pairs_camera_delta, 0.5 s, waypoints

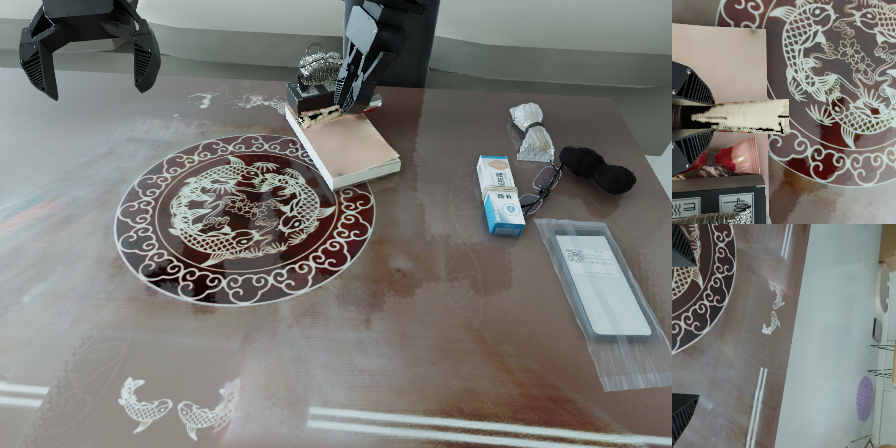R -278 -138 526, 14 98 -10, -98 13 -12, 94. L 18 -191 724, -33 72 61, -38 -69 61, 19. Camera 493, 1 -66 -75

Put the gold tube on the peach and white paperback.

L: position x=-8 y=+2 z=+8 rotation rx=-0.1 ry=-0.3 rz=-1.4 grip=-7
